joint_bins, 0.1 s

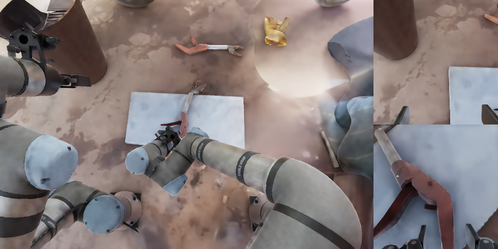R joints 145 -72 120 -137 -123 105, 298 91 62, 45 -32 -84, -74 -66 -15, 52. L joints 73 -127 112 -102 -81 -17, 371 373 419, 48 2 -88, 2 -100 -1, 88. Camera 67 27 920, 34 2 -94, 2 -100 -1

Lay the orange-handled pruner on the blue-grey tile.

125 127 121 134 128 124 240 128 128 128 128 128 128 255
